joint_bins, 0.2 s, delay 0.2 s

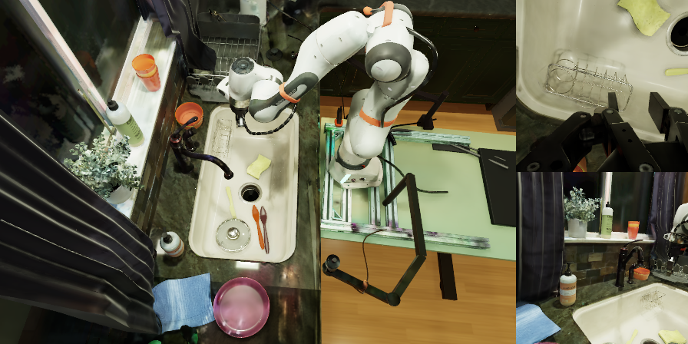R joints 0 -10 -8 -148 -9 147 -18, 462 -68 125, 13 -8 -99, -27 95 -11, 35. Camera 261 698 1221, 7 -45 -89, -99 -14 -1

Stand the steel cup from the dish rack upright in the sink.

124 134 130 138 115 125 167 101
